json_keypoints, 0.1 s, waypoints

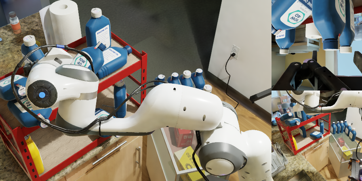R 757 -89 569, 48 -75 -46, 84 54 0, 68. Camera 198 617 1315, 24 -65 -72, -94 -35 0
{"arm": {"points": [700.0, 1.1, 624.0, 720.3, -112.4, 568.9, 794.3, -65.4, 569.0]}}

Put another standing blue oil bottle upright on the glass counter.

{"arm": {"points": [702.7, -0.7, 623.7, 723.1, -114.1, 568.6, 796.8, -67.1, 568.4]}}
